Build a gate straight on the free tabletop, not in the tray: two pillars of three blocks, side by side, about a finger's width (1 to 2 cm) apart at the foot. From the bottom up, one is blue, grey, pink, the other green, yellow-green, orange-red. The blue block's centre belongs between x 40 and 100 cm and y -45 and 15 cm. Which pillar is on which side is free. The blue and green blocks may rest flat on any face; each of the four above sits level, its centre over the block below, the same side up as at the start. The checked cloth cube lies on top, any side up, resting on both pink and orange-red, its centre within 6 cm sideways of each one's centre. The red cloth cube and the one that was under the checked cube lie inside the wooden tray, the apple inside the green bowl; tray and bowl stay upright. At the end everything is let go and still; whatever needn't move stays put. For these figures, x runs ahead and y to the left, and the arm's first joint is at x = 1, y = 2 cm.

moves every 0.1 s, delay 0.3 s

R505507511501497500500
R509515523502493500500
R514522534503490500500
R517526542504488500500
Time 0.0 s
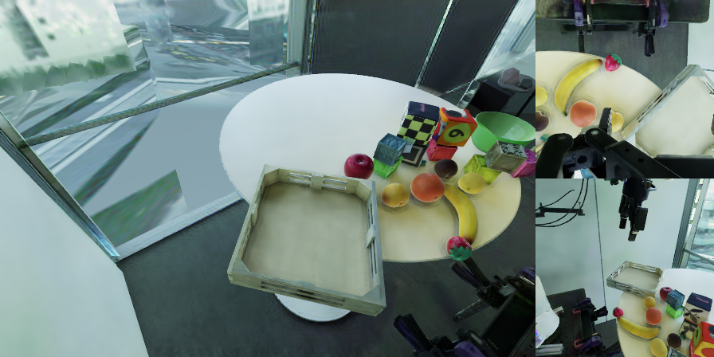C546 R595537327491597478417481447087e647462233

R518527545504487500500
R517526546504487500500
R517524547505486499500
R517522547505486499500
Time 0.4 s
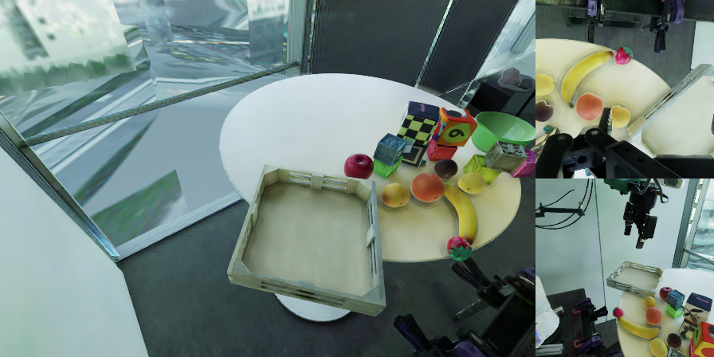C546 R598543335492598480422482441087e645461237

R517522548505486499500
R517521548505486500500
R517522548505486499500
R518522549504487499500
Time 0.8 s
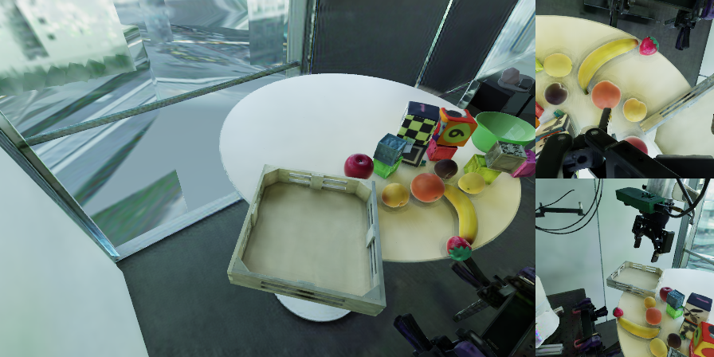C546 R603551346494598483430484431087e641460245

R518522549504487499500
R518522549505486499500
R518523549505486499500
R518523549505486500500
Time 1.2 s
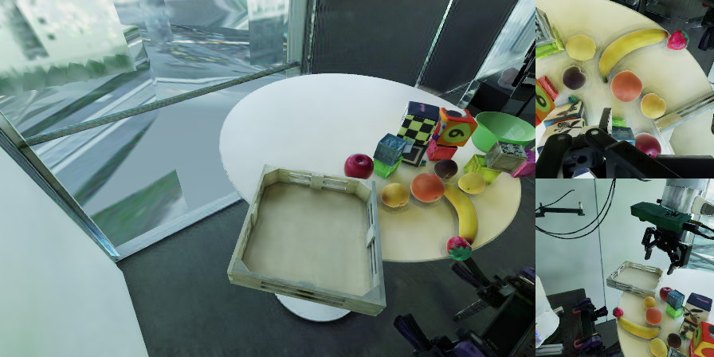C546 R608559357496599486439486422087e637460254

R518523549504487500500
R517523550504487501500
R516523550504487501500
R515523550505487501500
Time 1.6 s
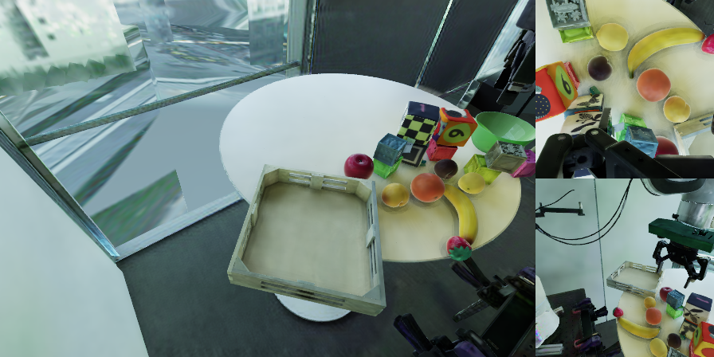C546 R613566369499599489449490414087e632462264

R515523550505487501500
R515523550505487501500
R511516539503491501500
R511514537503491501500
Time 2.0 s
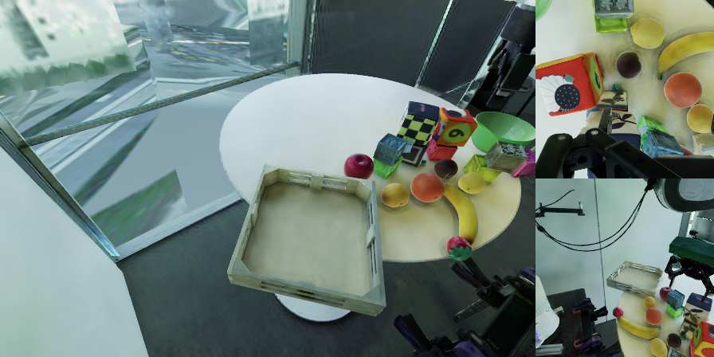C546 R618574381500600493460493408087e627465274

R509512535504492501500
R508511534504492502500
R506508527503494502500
R505507525503494502500
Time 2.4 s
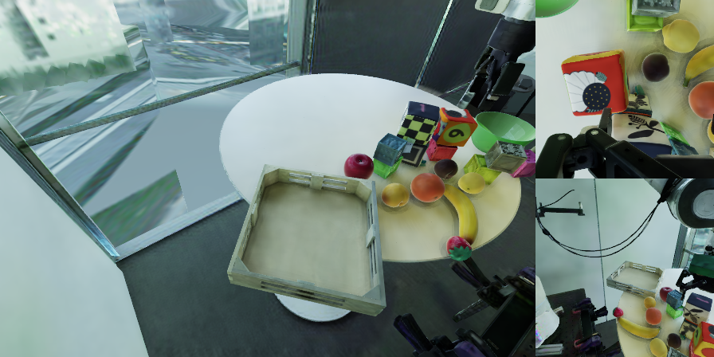C546 R622580390501600495469495405087e624469283

R504506523503495502500
R503505522503495502500
R502504520503495502500
R502504519503496502500
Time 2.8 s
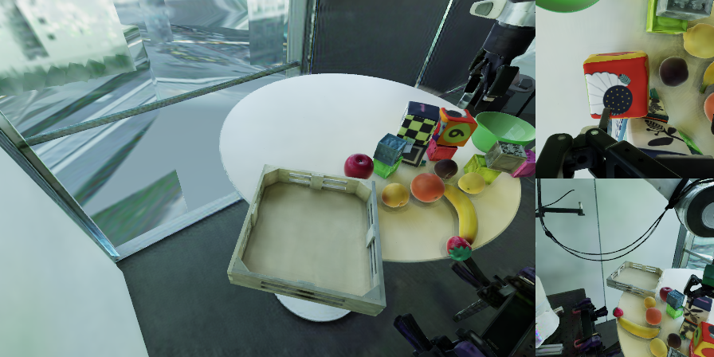C546 R624583396501600496474497403087e623471287

R501503519503496502500
R501503518503496502500
R502503518503496502500
R501502516503497502500
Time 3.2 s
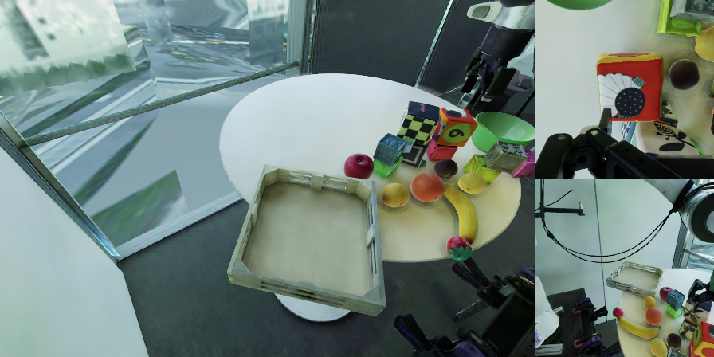C546 R626585399501600497478497403087e622473290

R500500513502498502500
R499499511502499502500
R498498510
R498498509
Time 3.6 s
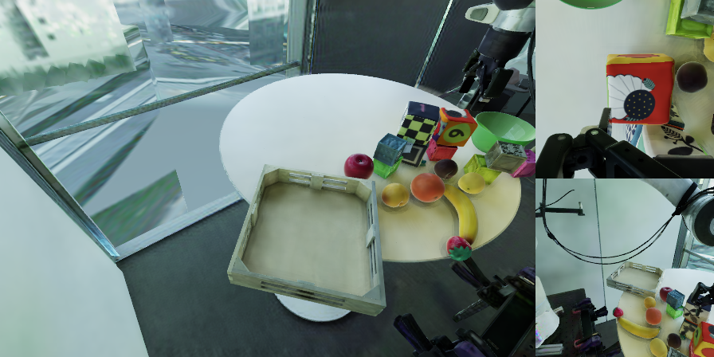C546 R626586401501600498480498402087e622474292

R498497509
R499498508
R500499505
R500500503
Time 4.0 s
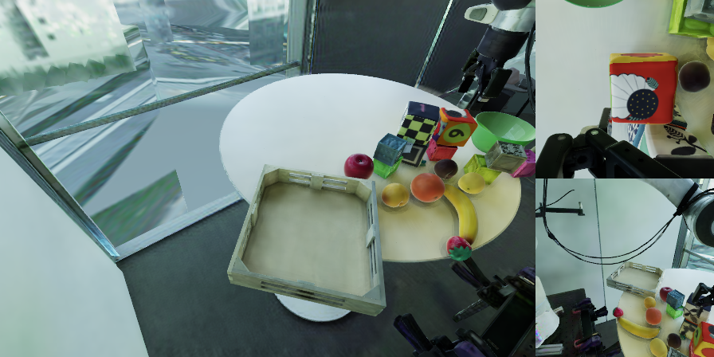C546 R626586402500600498480498402087e622475293

hold
hold
hold
hold
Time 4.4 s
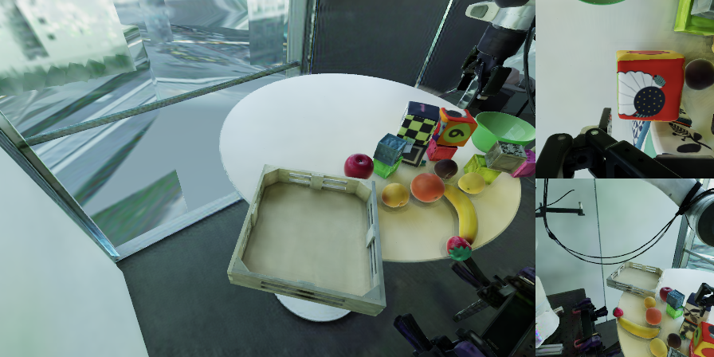C546 R626586404499600499481499402087e622475293

hold
R506504499
R511508499
R510517499
R508526498
R504532497
R501533496
R500526496
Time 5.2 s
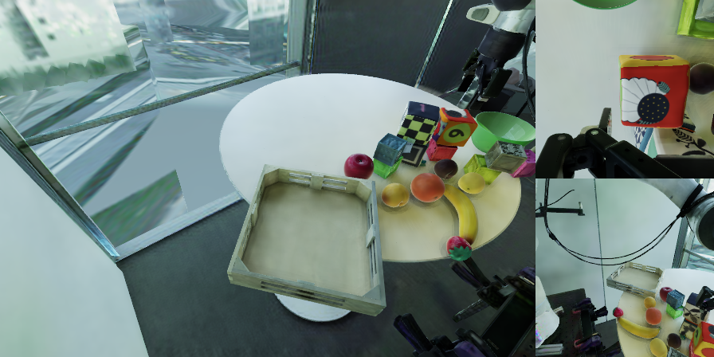C546 R628588404499600500481500402087e622476295

R499521495
R500516495
R500514495
R500512494
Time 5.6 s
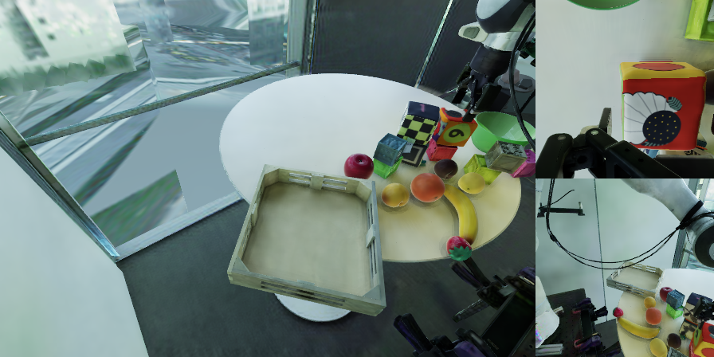C546 R629597405500600499481499402087e621479298

R500511494
R500510494
R500510494
R500509494
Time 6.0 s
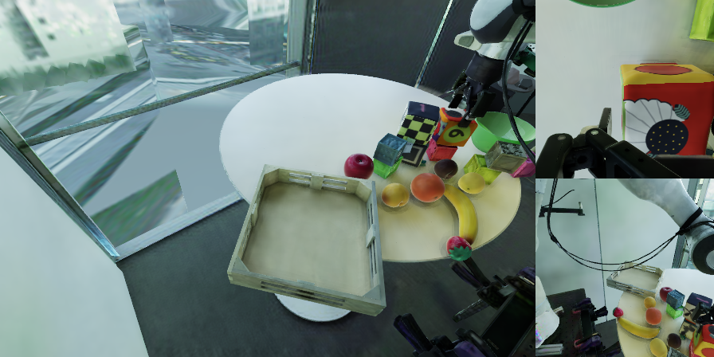C546 R629601405500600499481499402087e621481300

R500508494
R500505494
R500503494
R500501494
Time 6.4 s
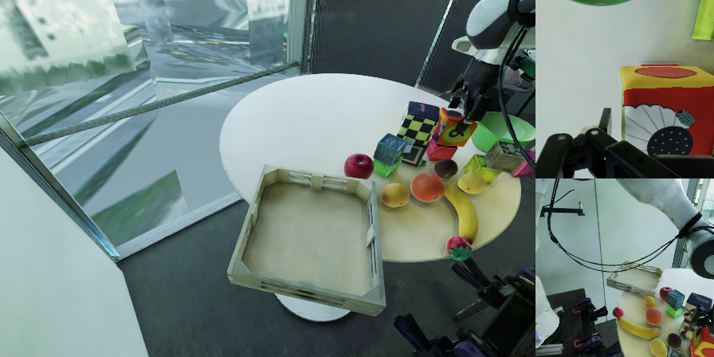C546 R629604405500600499481499402087e621482301

R500501494
R500500494
R500499495
R499498496
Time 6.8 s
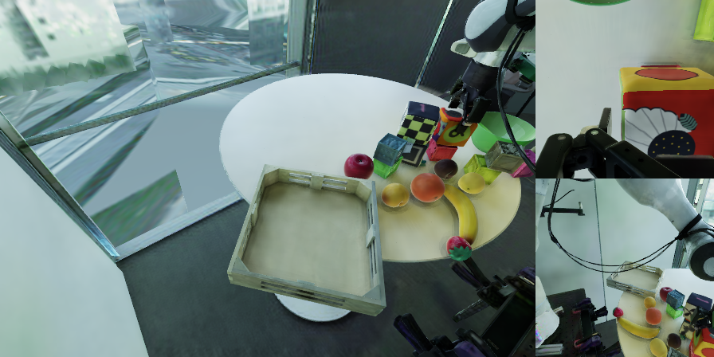C546 R629605405500600499481499402087e621482301

R499497497
R499496498
R499497499
R500498499
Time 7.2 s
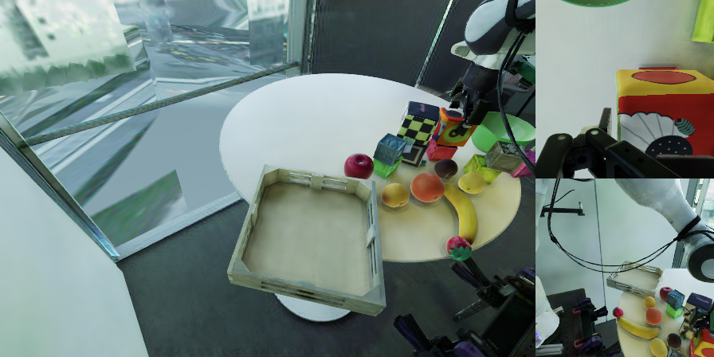C546 R629606404500600499481499402087e621482301

hold
hold
hold
hold
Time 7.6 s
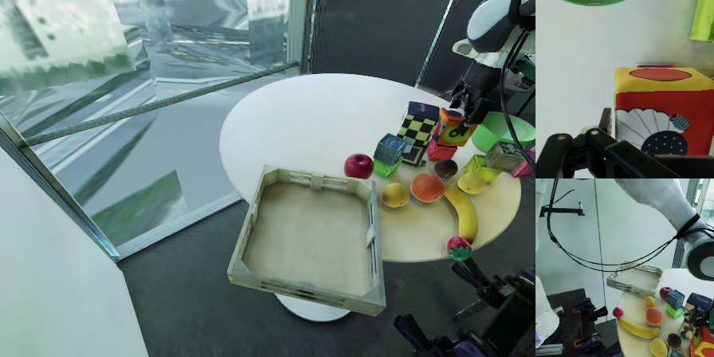C546 R629605404499600500481500402087e621481300

hold
R500501501500500499460
R500501501500500499460
R500501501500500499460
R500501500500501499460
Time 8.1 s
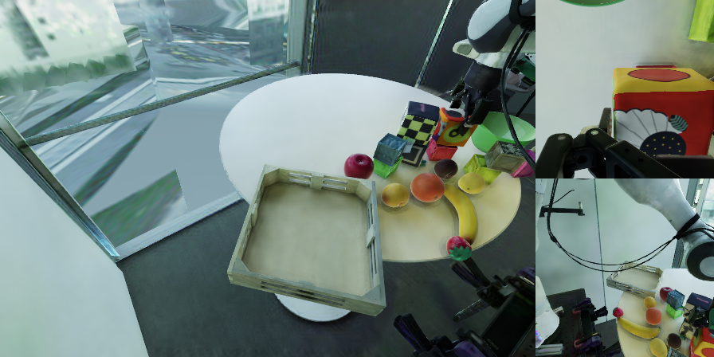C546 R629605403499600500481499402086e621481300

R500501500500501499460
R500501500500501499460
R500501500500501499460
hold
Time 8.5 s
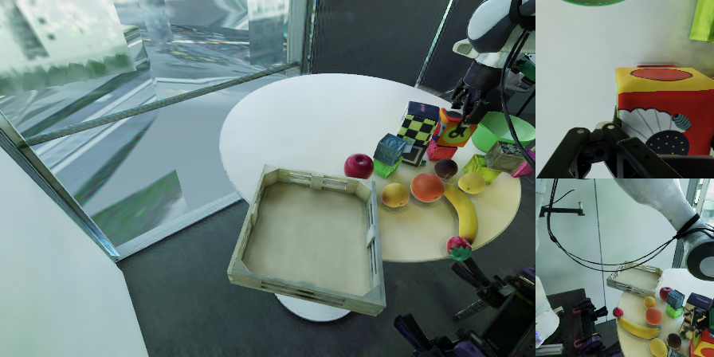C546 R629605404499600500481500402068e621481300

hold
hold
hold
hold
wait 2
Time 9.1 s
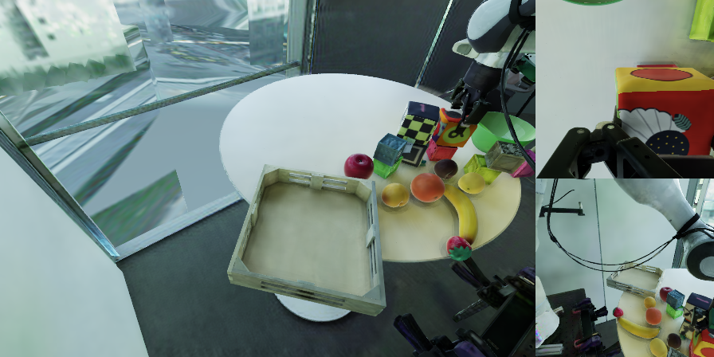C546 R628605403499600500481500402068e621481300

R502501500
R502491501
R502482501
R502466500
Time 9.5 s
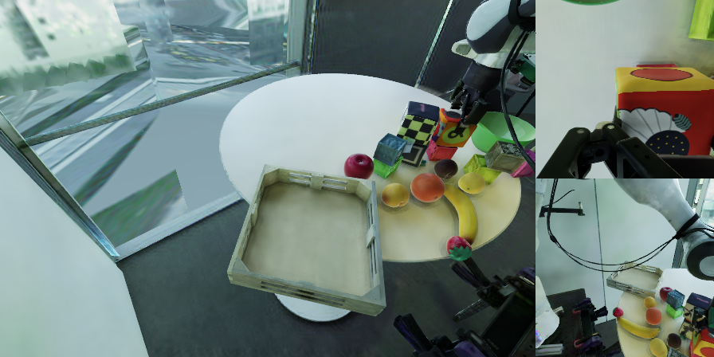C546 R628605403500600500480500402068e621481300

R501451500
R499435498
R497424497
R491424492
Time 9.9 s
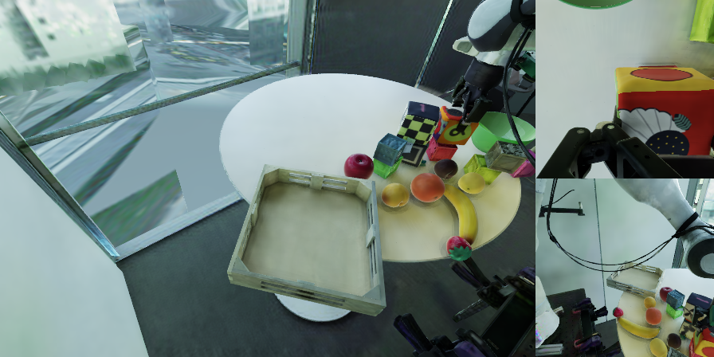C546 R629602404501600501480501402068e621480299

R485428487
R477443481
R472455476
R468468473
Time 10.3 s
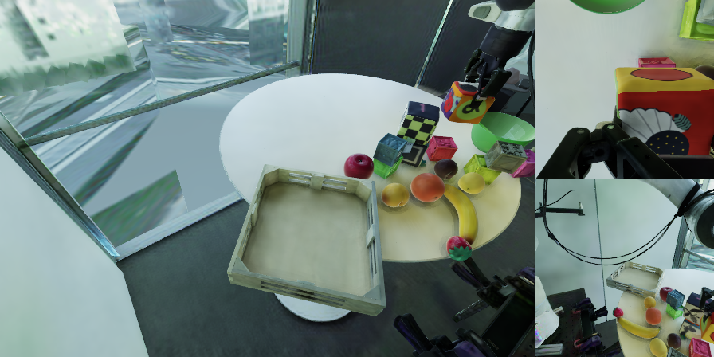C546 R628584404501600502480502402068e623474292

R466477469
R464485466
R463489464
R463492463
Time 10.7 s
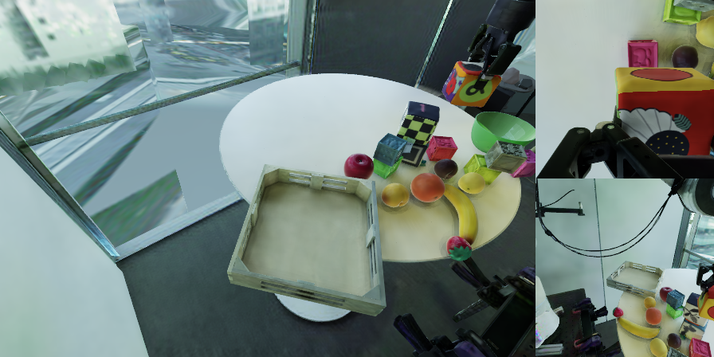C546 R619571400501600502480502402068e624470284

R464493463
R464495464
R465497466
R465499467
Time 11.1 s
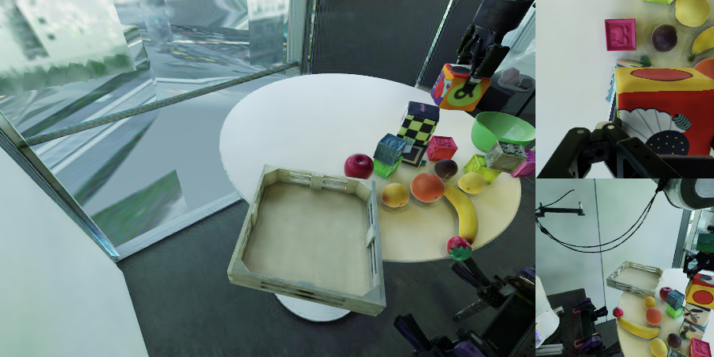C546 R608570392501600501480501402068e623467279

R465501469
R465503470
R466504471
R466505472
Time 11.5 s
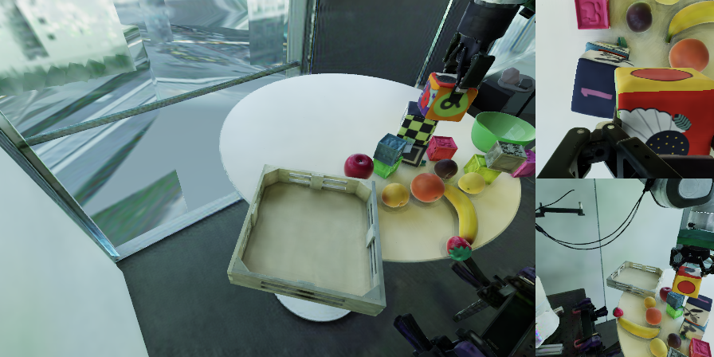C546 R596571383501600499480499402068e623465274

R466506473501501501490
R467507473
R467507474
R467508474
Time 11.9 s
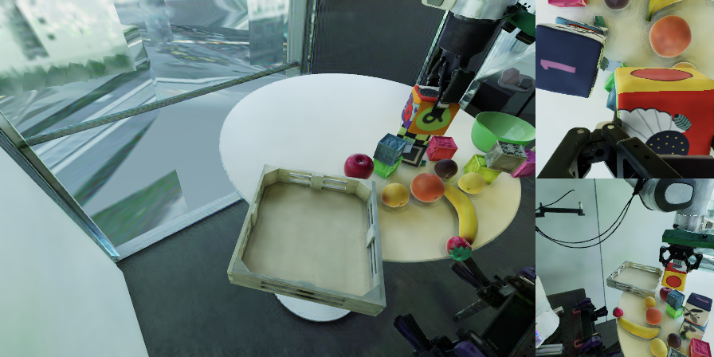C546 R585575375501600499480499402068e622464271

R467508474
R467509475
R468510475
R468511476
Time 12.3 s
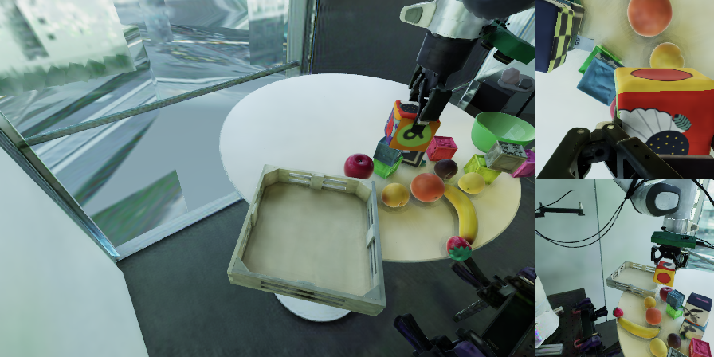C546 R574580367501600499479499402068e621464270

R468513477
R468515479
R468517480
R467520481
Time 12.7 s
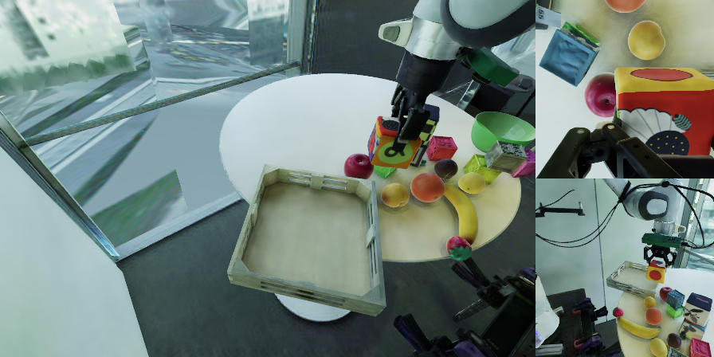C546 R563584359500600499479499402068e618464268

R467521482
R477515489
R479514491
R481513493
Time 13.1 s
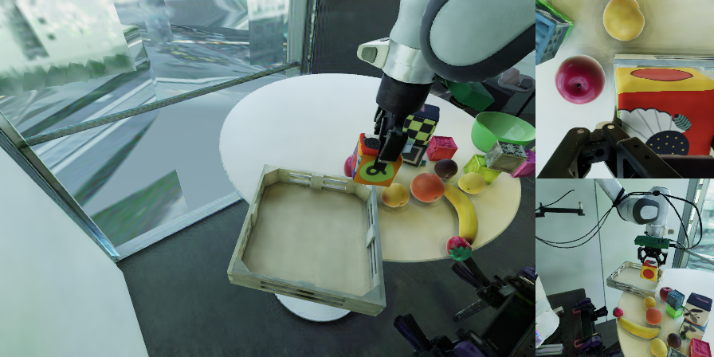C546 R553590351500600500479500402068e615465268

R481512493
R485509495
R487509496
R489508498
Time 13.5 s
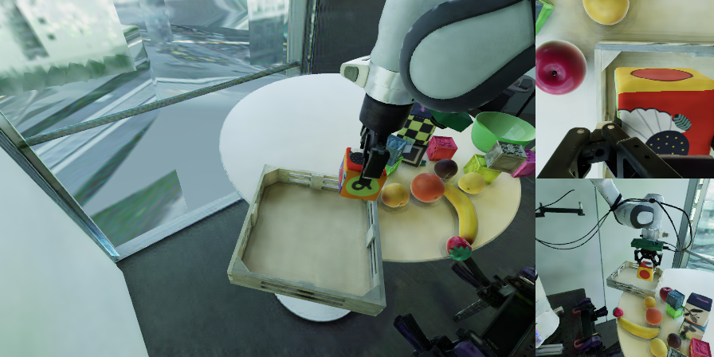C546 R547595347501600500479500402068e612466270

R490508499
R491507499
R491507499
R491506499500501501490
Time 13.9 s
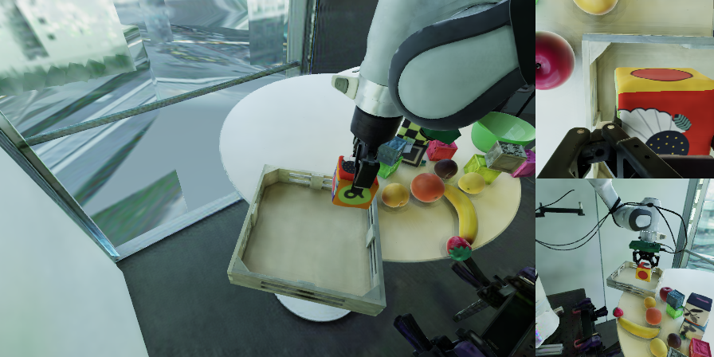C546 R544598345501600500479500402068e609467271

R491506499
R491505499
R493503500
R495501501
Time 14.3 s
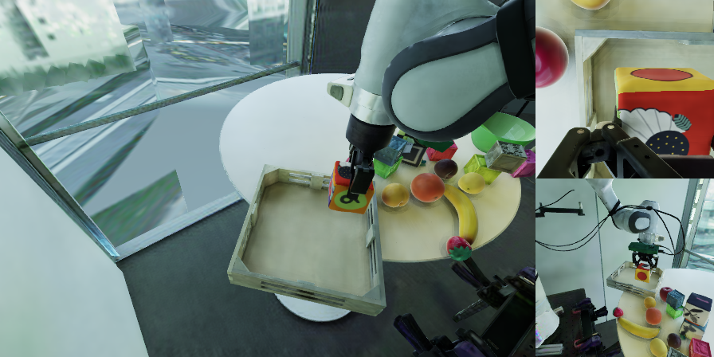C546 R542601344501600500479500402068e608468271

R496499502
R496498503
R496498503
R496498503
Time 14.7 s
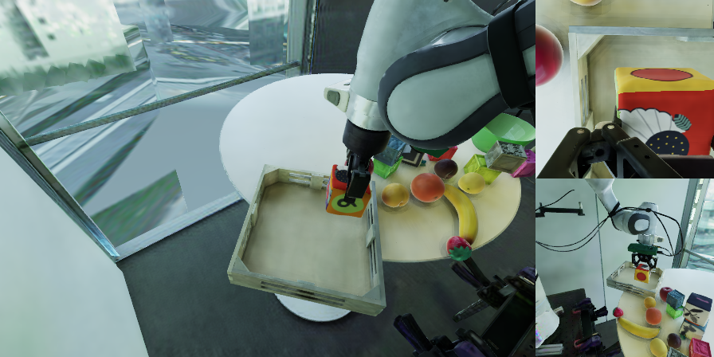C546 R541603343501600500479500402068e607469272

R496498502
R497498502
R497498502
R498499503
R499499502
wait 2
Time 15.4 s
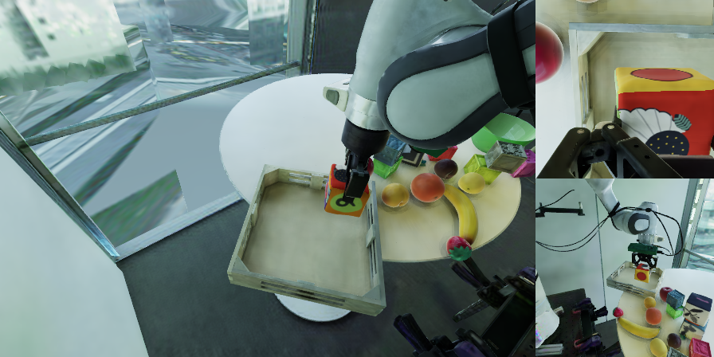C546 R540602343500600501479501402068e607469272

hold
hold
hold
hold
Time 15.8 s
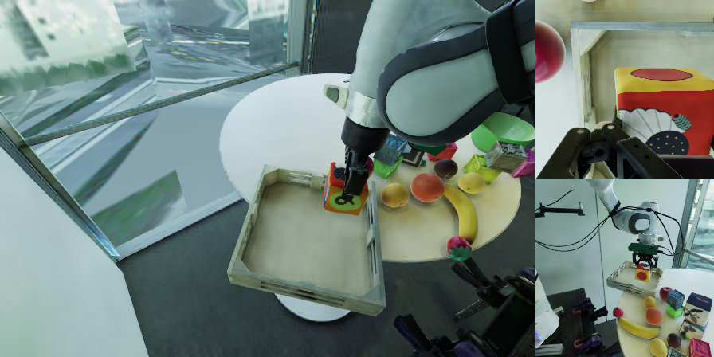C546 R540602344500600501478500402068e607469272

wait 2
R501506499
R501514499
R501522499
R500526500
R499525502
R498522502
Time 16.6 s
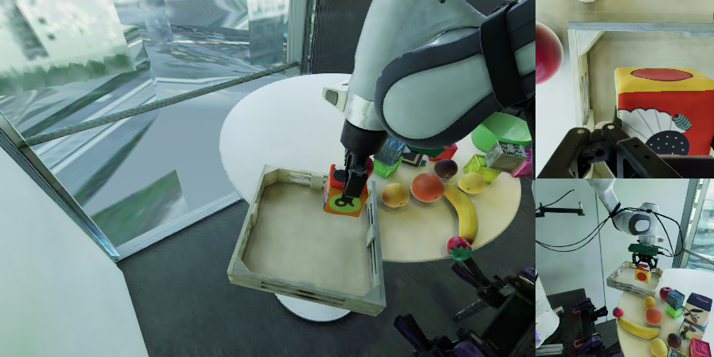C546 R540604343500600500478500402068e606469273

R498518503
R498514503
R498511503
R498510503
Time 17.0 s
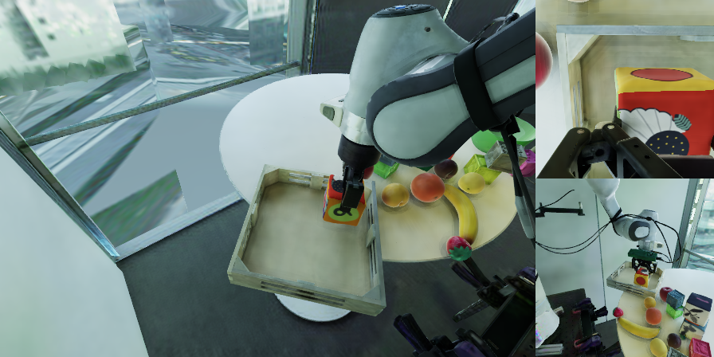C546 R541611343501600499478499403068e603472276

R498509503
R498509503
R498508503
R498506503
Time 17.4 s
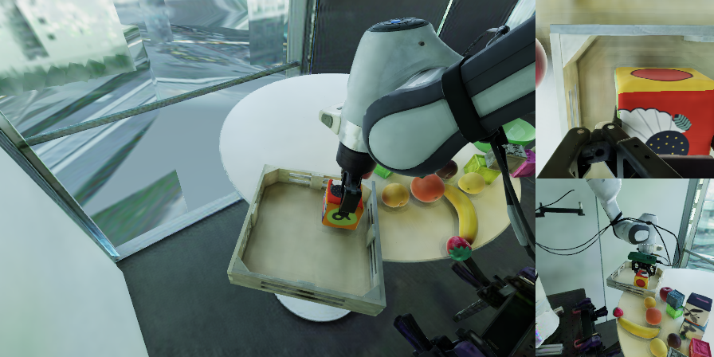C546 R541614343501600499478499403068e601473277

R498504503
R498502503
R498501503
R498501502
